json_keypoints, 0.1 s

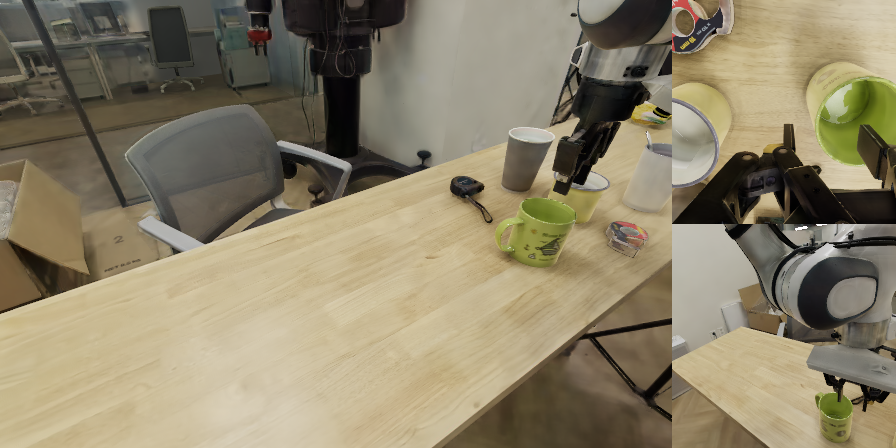R 508 -235 135, 0 0 -100, -6 100 0, 47. Camera 285 347 415, 71 -40 -58, -52 -85 -4
{"arm": {"points": [508.7, -235.4, 254.6, 510.4, -268.9, 134.6, 506.2, -202.0, 134.6]}}

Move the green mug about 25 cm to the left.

{"arm": {"points": [511.2, -236.6, 253.6, 512.9, -269.8, 133.5, 508.6, -202.8, 133.7]}}
